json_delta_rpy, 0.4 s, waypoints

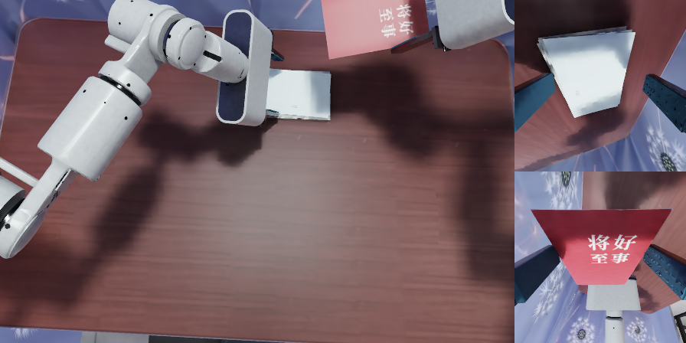R 584 -208 252, 18 34 -92, -96 -14 -24, 90. L 565 -44 50, 24 -36 -90, 95 -9 30, 93. Camera 232 -14 785, 23 0 -97, 0 -100 0

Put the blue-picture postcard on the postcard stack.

{"right": {"position": {"x": -1.3, "y": 4.7, "z": -10.7}, "rotation": {"roll": 0.0, "pitch": 0.2, "yaw": 0.0}, "grip": 0.91}, "left": {"position": {"x": 1.0, "y": 34.7, "z": 17.6}, "rotation": {"roll": 14.8, "pitch": -9.0, "yaw": -21.5}, "grip": 1.00}}
